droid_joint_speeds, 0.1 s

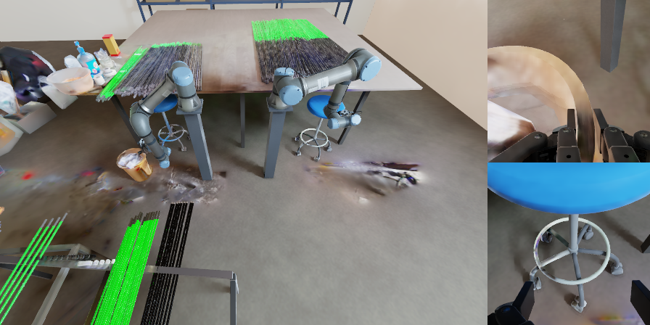R joints -175 -163 -108 7 134 -82, 93 -819 -283, 70 -2 -72, -3 -100 0, 88. L joints 17 -214 -62 44 50 48, 139 887 -559, 48 64 -60, 73 -67 -13, 19. Camera -1160 -15 759, 65 -2 -76, -4 -100 0

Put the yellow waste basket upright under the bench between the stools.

[0.00, 0.00, 0.00, 0.00, 0.00, 0.00, 0.00, 0.00, 0.03, -0.04, 0.03, 0.01, -0.01, 1.00]
